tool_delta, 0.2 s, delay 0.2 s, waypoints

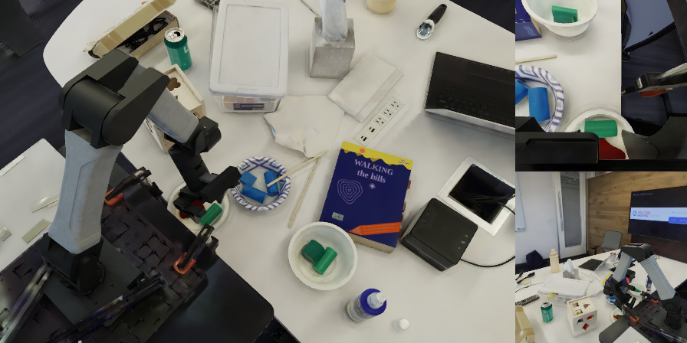R -120 894 346, 36 80 -49, -65 -16 -74, 74. Camera 932, 0 89 45, 100 0 0

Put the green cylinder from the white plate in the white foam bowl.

R491500511501500500499
